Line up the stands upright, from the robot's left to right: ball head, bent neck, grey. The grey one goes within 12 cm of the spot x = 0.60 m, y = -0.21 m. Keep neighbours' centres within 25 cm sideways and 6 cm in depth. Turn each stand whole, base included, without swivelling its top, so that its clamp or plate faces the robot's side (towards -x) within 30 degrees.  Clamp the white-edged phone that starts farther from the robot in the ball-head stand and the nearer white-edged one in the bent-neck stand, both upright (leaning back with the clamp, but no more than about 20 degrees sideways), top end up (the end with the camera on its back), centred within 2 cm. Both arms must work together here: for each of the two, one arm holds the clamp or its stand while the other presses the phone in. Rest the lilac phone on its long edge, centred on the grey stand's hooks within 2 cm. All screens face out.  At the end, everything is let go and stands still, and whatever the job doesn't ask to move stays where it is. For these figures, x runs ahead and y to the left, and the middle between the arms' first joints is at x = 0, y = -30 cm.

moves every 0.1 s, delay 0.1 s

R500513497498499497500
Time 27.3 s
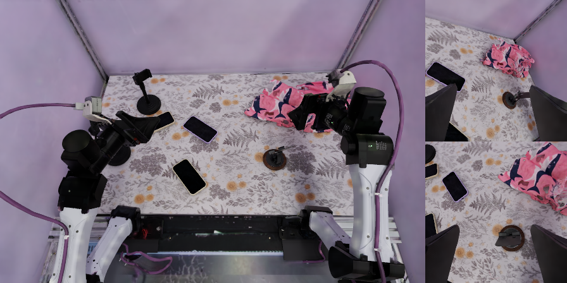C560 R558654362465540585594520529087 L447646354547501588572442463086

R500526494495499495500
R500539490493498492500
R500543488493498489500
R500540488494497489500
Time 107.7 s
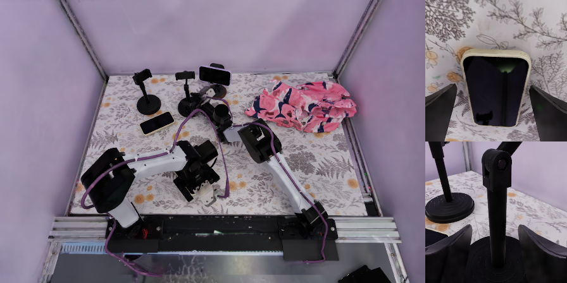C560 R462721435428474564566499575057 L473734339511598486419501442086

R502504503
R502502503
R502502502501501499460
R502501502501501499460
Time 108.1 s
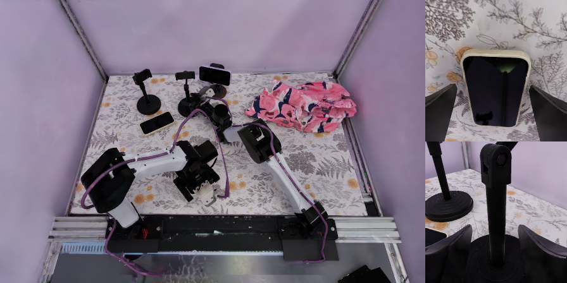C560 R462722436428475565567499574051 L473734339511598486419501442086

R501500501501500500460
R501500501500500500482
R500500500500500500484
R500500500500500500484
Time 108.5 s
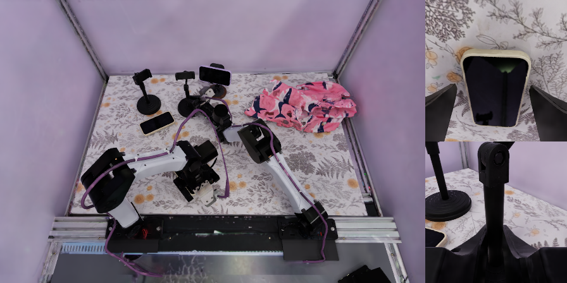C560 R462722436429475565568498574017 L473735339511598486419501442086

R501500500500500500484
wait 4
L500501500
L500502500
L500504500500500501500
L501505500
L501508501
L501510501
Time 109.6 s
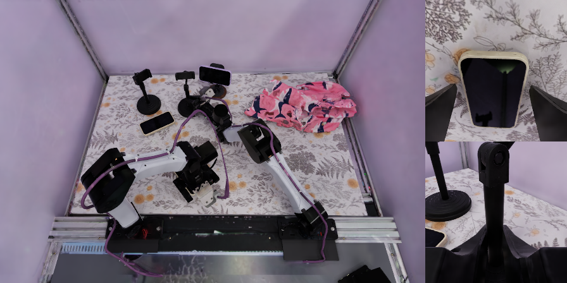C560 R462722436428475565568498574017 L472735338511598486419500442086

L500512501499499501500
L501512502
L502511502
L501510502
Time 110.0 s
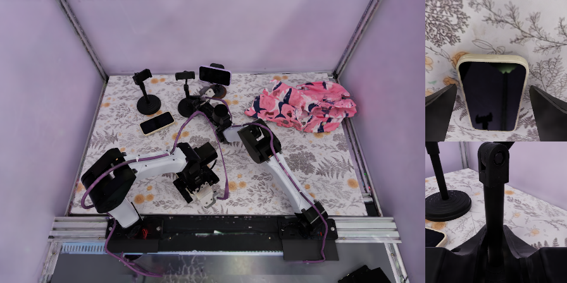C560 R462722436428475565568498574017 L472736338511598486418501442086

L500509502
L500507501
L500507501
L499507501
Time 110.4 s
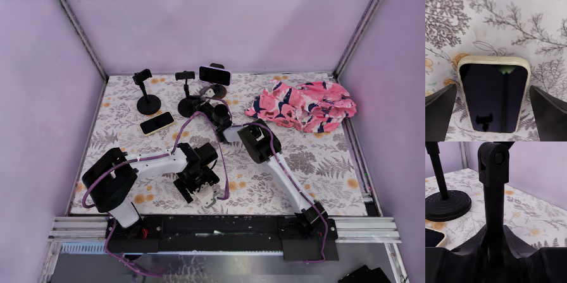C560 R462722436428475565568498574017 L473737338511598486418501442086

L499506501
L500504501
hold
hold
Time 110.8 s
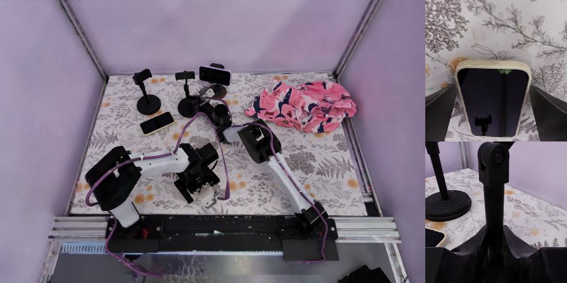C560 R462722436428475565568498574017 L473739338510598485419499442086

hold
hold
L500500500500500500460
L500500500500500500460
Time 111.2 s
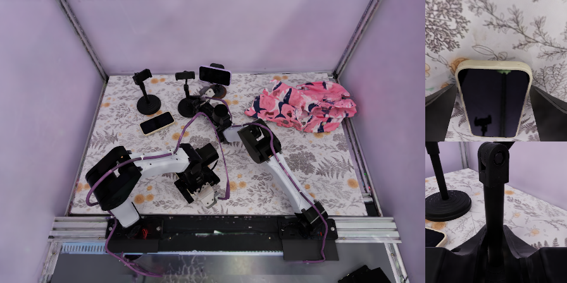C560 R462722436428475565568498574017 L473739338510598485419499442081

L500500500500500500460
L500500500501500500460
L500500500501500500460
hold
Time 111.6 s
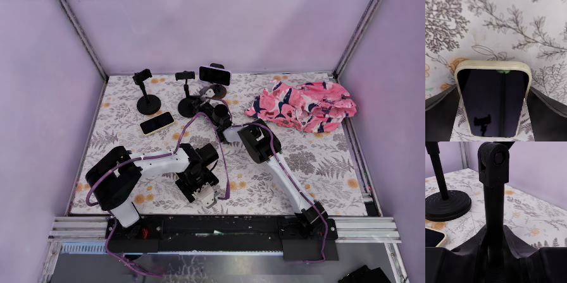C560 R462722436429475565568498574017 L473739338510598485419499441076

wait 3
L499492501
L498484500
L499474501501499499490
L498465502
L500457508503494496490
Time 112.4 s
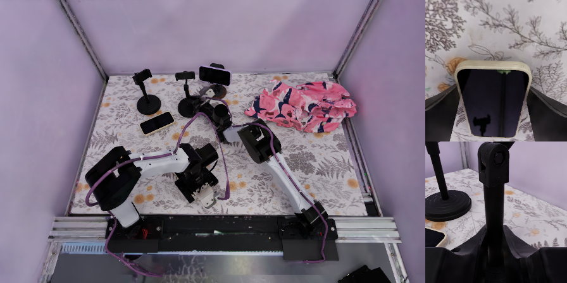C560 R462722436429475565568498574017 L472738337509598484419498441076

L503453513506491493490
L500458518507486491490
L498463521508483490490
L497468525509479488490
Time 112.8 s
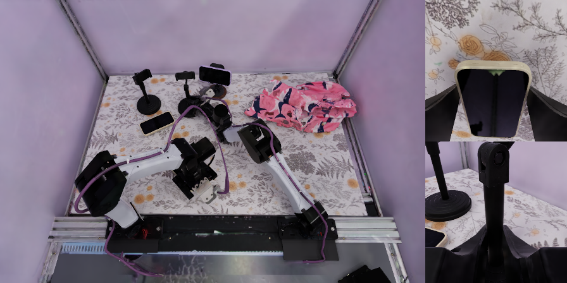C560 R462722436429475565568498574017 L471729339515598488424503435076

L498470527510477487490
L499472529512476485490
L499474530512475485490
L498476531513475486490
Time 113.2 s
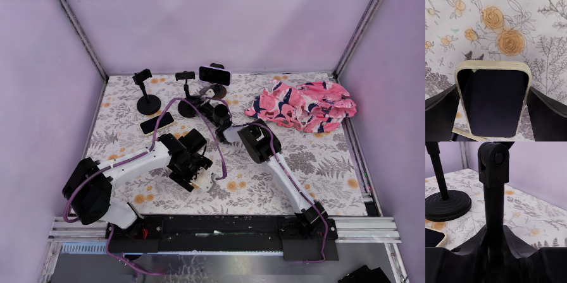C560 R462722436429475565568498574017 L469723345526597498441515421076

L499475533513475486490
L499474535514475486490
L499472536515474485490
L499471537516474485490
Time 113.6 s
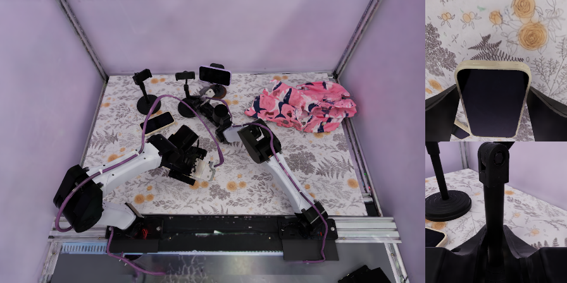C560 R462722436429475565568498574017 L468720351534593512462525411076

L499471537516475485490
L498469538517474485490
L498468540517473484490
L497466541518472484490
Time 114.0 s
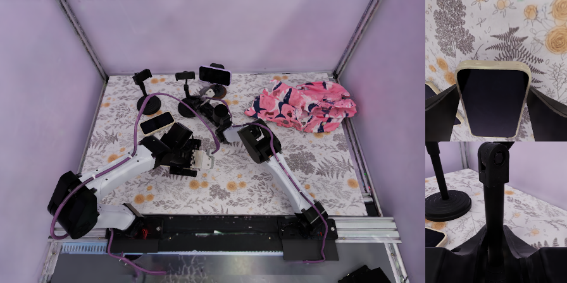C560 R462722436429475565568498574017 L466717357539588528487535407076

L497464542518472483490
L497464541519473483490
L497463541519473484490
L497462541520473484490
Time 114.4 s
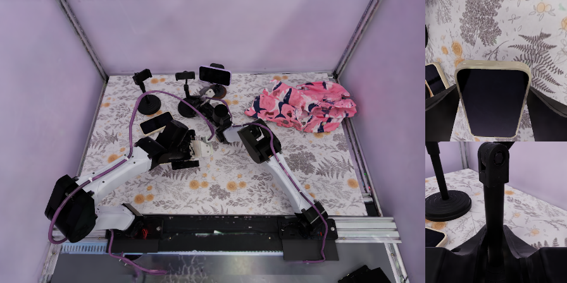C560 R462722436429475565568498574017 L464714364539581544513542410076

L496459542520472483490
L494458543520471483490
L493458543520470483490
L493458542521470483490
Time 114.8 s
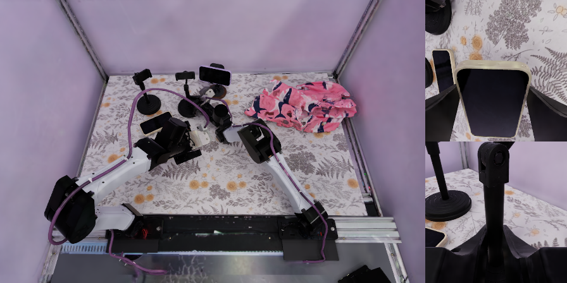C560 R462722436429475565568498574017 L463710371535572559537547420076

L493458542520471483490
L493459542520471483490
L492459543520470484490
L492456543521470484490
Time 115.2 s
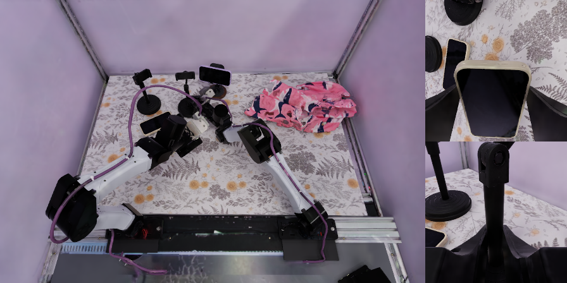C560 R462722436429475565568498574017 L461707377526563573560548436076

L493452543522470483490
L493446544523470482490
L493443545524469481490
L492442545524469481490
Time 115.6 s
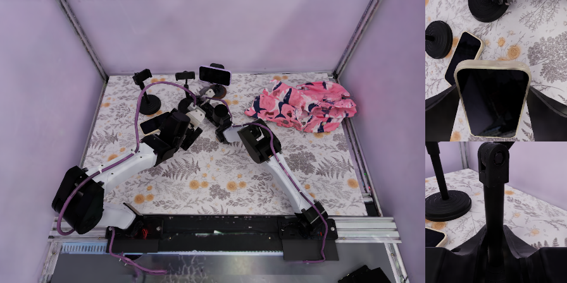C560 R462722436429475565568498574017 L459705384513556582576547456076

L491444544524468482490
L490446541523468482490
L489447539523469483490
L487448538523469483490
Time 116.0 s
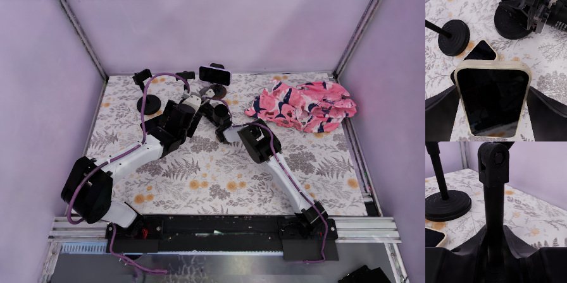C560 R462722436429475565568498574017 L458700392498547588589541481076

L486448537523468483490
L486450535522469484490
L486451531521471485490
L485456525519473487490
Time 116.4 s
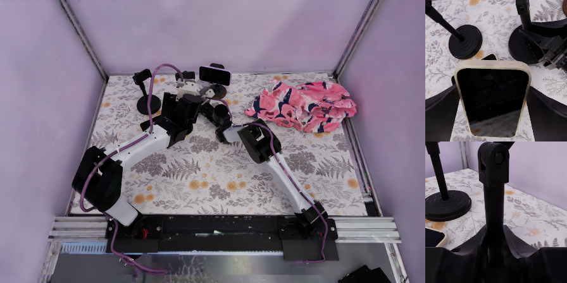C560 R462722436429475565568498574017 L458694401481538591595531507076

L484460521517475489490
L486465516514481492490
L488469511512486494490
L489471507511490496490
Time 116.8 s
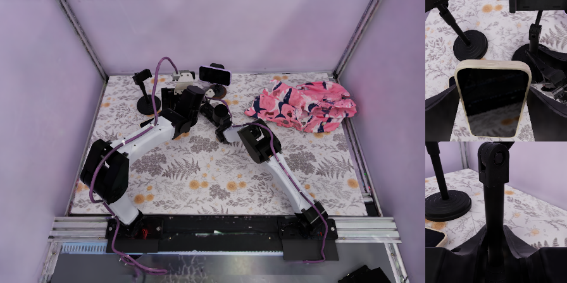C560 R462722436429475565568498574017 L456690405470534589595522524076

L490471507510491497490
L491471508510492498490
L491471508510492498490
L492473507509493498490
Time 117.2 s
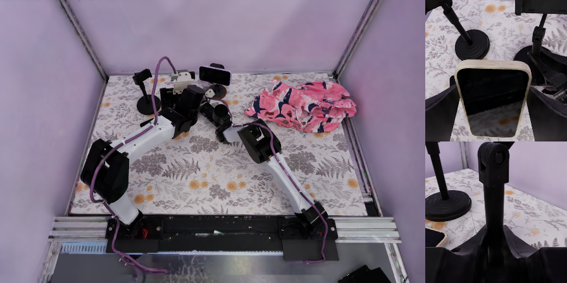C560 R462722436429475565568498574017 L455689406467532589594520527076

L495480505507495499490
L497489503505497499490
L500495501
L501498501
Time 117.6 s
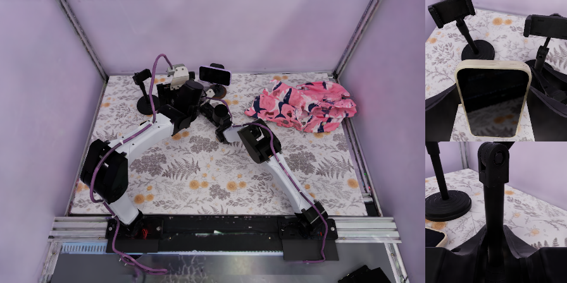C560 R462722436429475565568498574017 L454684407463527589593517534076

L501500500
hold
hold
hold
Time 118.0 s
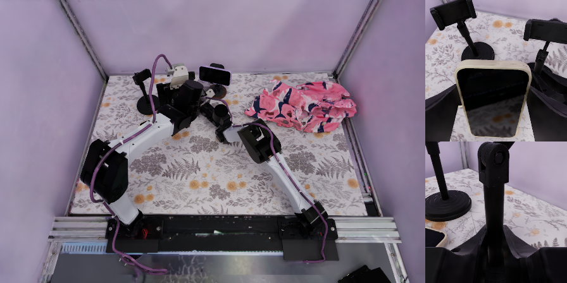C560 R462722436429475565568498574017 L454683408462526589592516535076

L501502499
L501502499
hold
L501502499
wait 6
R500508500498500499490 L502496507499500501490
R500515500496500497490 L504491514498498501490
R500522500494500496490 L506484525498496502490
R500530499493500495490 L508479535498495503490
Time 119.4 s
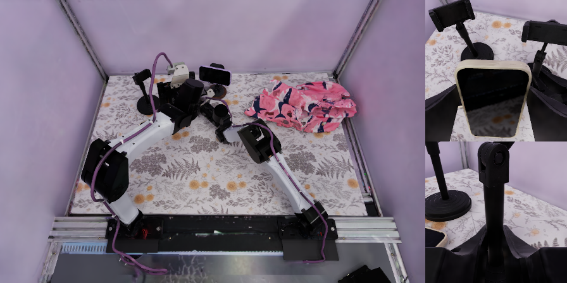C560 R462722436429475565568498574017 L455681409463526589593516534076

R501537499491500493490 L505481535497493504490
R501545498489500492490 L502485532496492505490
R502552498487500491490 L498488526495492505490
R502558496486500490490 L496489522495492505490
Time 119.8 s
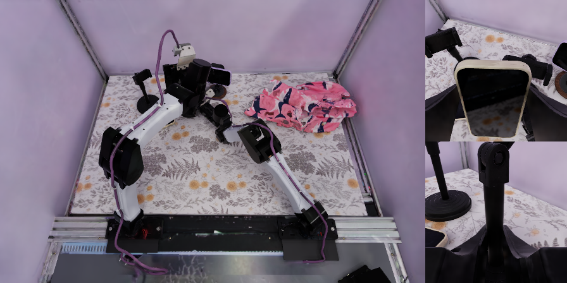C560 R462722436429475565568498574017 L460674421460526588592516537076

R503557497486500490490 L494493520496492505490
R502557496486500490490 L494496519496492505490
R503557497486500490490 L493504518497493504490
R502557496486500490490 L493510518497494504490
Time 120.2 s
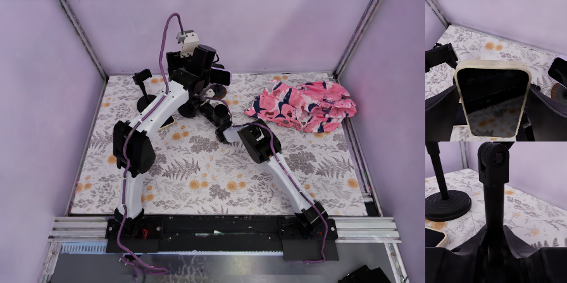C560 R462722436429475565568498574017 L462669429457527586590518539076

R503557497486500490490 L491514516497494503490
R502557497486500490490 L492512517498495503490
R503557497486500490490 L493509513499496502490
R502557497486500490490 L494506509500496502490
